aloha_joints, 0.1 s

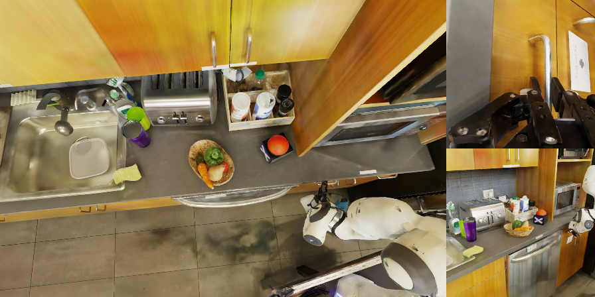R joints 0 28 7 -148 -122 121 63, 449 -92 -98, 55 -64 -53, -60 14 -79, 18. Camera 435 425 1095, 28 -9 -96, -33 -95 -1
[-0.007, 0.491, 0.114, -2.588, -2.135, 2.117, 1.099, 0.21]

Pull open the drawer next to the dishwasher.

[-0.002, 0.492, 0.117, -2.593, -2.126, 2.108, 1.099, 0.00]
